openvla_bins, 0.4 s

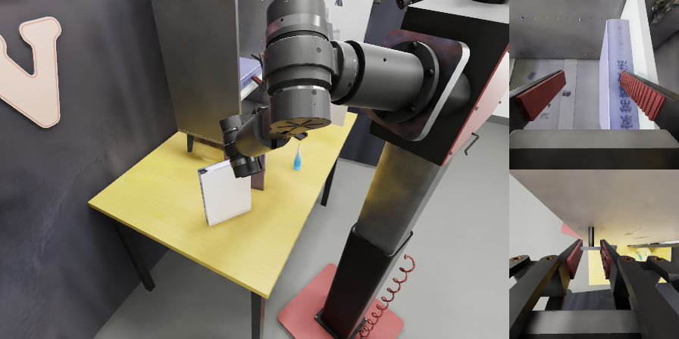R 391 -553 1072, -17 90 39, -88 -32 36, 29. L -5 -417 1166, -47 -58 66, 0 75 66, 85. Camera 855, 0 -75 -66

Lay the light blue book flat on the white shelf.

128 127 127 128 132 130 54 147 146 106 109 123 119 255
